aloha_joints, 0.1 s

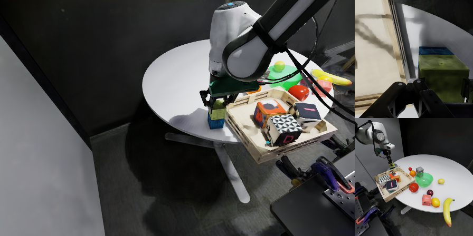R joints 15 29 8 -122 -8 150 48, 530 225 89, 1 0 -100, 33 94 0, 46. Camera 144 540 546, 66 -25 -71, -43 -90 -8
[0.264, 0.504, 0.133, -2.122, -0.134, 2.620, 0.841, 0.52]

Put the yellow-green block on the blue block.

[0.264, 0.497, 0.133, -2.123, -0.132, 2.615, 0.848, 0.97]
